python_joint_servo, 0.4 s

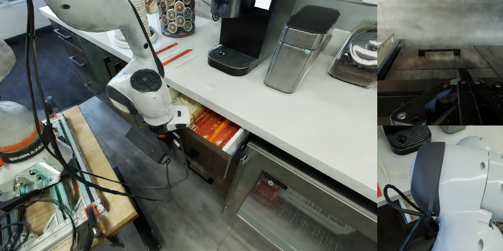R joints -41 23 20 -153 44 181 -80, 361 -167 -136, 12 6 -99, -21 98 3, 0. Camera 190 -531 451, 38 53 -76, 80 -60 -2
arm.servo_j([-0.707, 0.405, 0.341, -2.666, 0.773, 3.163, -1.398])
arm.gripper.move(0.000)

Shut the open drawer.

arm.servo_j([-0.749, 0.525, 0.455, -2.507, 0.793, 3.246, -1.394])
